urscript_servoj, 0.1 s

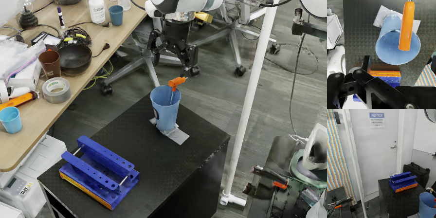R joints -6 15 -19 -117 22 126 -122, 542 -181 206, 3 24 -97, -99 12 0, 88. Camera 165 617 985, 30 -61 -73, -90 -44 0
servoj([-0.0965, 0.2675, -0.3232, -2.0389, 0.3923, 2.1910, -2.1208])
rq_move(1)

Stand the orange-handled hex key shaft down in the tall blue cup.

servoj([-0.0918, 0.2045, -0.3338, -2.0329, 0.3397, 2.1217, -2.0654])
rq_move(0)
